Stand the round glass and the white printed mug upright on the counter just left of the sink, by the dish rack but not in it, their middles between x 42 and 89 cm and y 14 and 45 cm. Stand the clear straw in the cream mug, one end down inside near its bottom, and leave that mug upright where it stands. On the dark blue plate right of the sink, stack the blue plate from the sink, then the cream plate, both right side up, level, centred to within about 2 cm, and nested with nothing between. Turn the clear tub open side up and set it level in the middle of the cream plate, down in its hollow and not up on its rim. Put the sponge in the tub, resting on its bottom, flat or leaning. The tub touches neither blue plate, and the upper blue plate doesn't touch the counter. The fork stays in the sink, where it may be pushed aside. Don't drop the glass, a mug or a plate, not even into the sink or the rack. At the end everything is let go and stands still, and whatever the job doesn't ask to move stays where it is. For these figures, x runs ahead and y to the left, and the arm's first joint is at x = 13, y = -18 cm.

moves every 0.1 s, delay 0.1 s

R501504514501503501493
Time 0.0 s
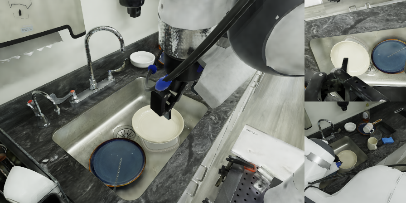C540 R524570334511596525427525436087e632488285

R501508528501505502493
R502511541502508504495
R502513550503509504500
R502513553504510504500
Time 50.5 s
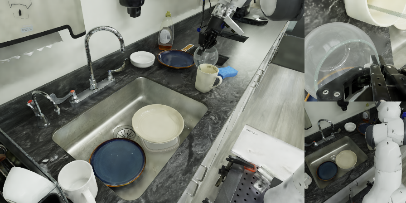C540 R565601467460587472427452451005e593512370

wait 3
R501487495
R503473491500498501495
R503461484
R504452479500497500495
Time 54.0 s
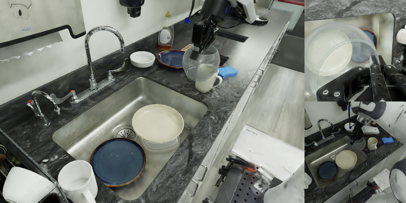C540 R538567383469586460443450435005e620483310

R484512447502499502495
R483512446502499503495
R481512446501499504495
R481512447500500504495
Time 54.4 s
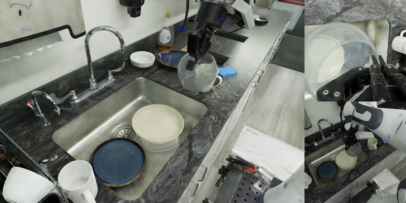C540 R533569370472587460445452432005e624483305

R481513447500500504495
R481514447500500504495
R481514449500500504495
R481515449500500504495
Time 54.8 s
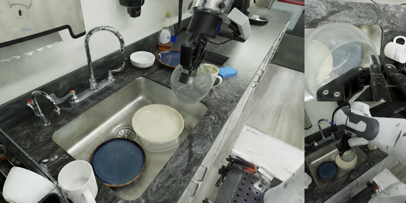C540 R527571356473587460448451430005e627484301

R481516449499500504495
R482517450499500504495
R483518451499500504495
R483519451499500503495
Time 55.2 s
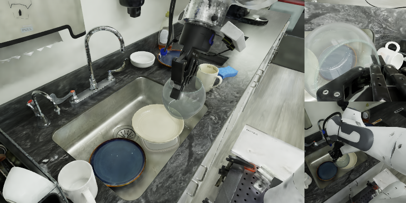C540 R521575343474587458450451428005e629484299

R484519453499500503495
R483520453500500503495
R483521453500500503495
R484522455
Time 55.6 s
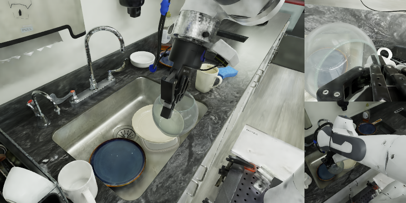C540 R514579330475587458453451427005e629484298

R484523456499500503495
R483524457
R483524458499500502495
R483525458499500501495
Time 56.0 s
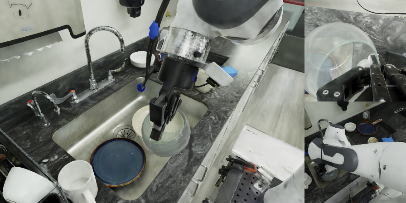C540 R509583317475587457456450426005e627484299

R483525458499500501495
R483525459499500501495
R483525460499500501495
R482525460499500501495
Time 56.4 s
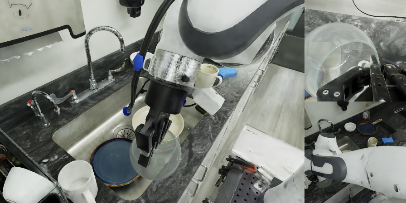C540 R503589305476587456458450424005e623483300

R481523461499500501495
R480522460499500501495
R478522460499500501495
R479522461499500501495
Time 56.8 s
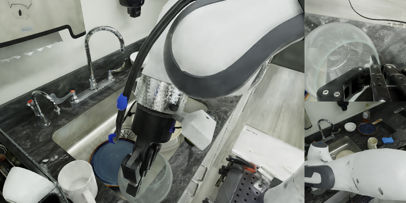C540 R498594292477586455461450423005e616483302

R479522462499500501495
R479522463499500501495
R484517474
R487519479
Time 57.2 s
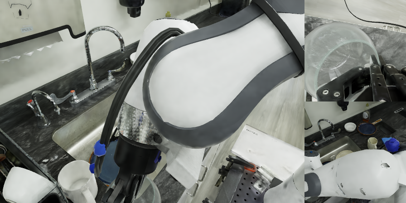C540 R492599281478586454464449422005e608483304

R489521484
R492518489499502501495
R496521493
R498521498
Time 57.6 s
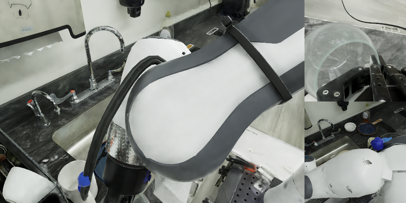C540 R489603276479586453463448423005e602483305

R500518501
R501518502
R501517502
R501516501
